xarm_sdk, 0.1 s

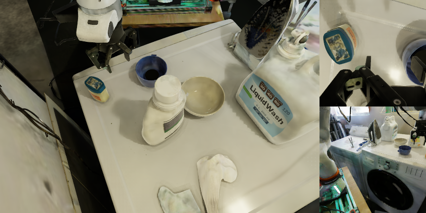R 648 -180 112, 0 0 -100, -59 81 0, 61. Camera 1047 -65 595, -46 1 -89, 4 100 -1
arm.set_servo_cartesian([647.7, -179.5, 111.7, 179.8, -0.1, -143.7])
arm.set_gripper_position(612)

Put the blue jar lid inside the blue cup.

arm.set_servo_cartesian([673.2, -218.0, 107.8, 179.8, -0.2, -134.4])
arm.set_gripper_position(604)
